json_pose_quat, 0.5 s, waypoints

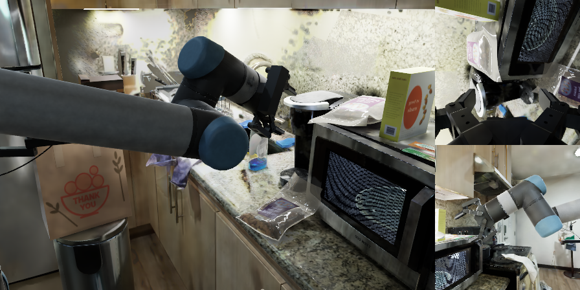R 639 270 357, 80 33 -50, -42 -30 -86, 85. Camera 262 -442 580, 27 89 -36, 96 -29 0
{"arm": {"position": [0.639, 0.270, 0.357], "rotation": [0.399, -0.747, 0.439, -0.300], "gripper": 0.085}}

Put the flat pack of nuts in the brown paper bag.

{"arm": {"position": [0.691, 0.278, 0.346], "rotation": [0.461, -0.692, 0.421, -0.362]}}
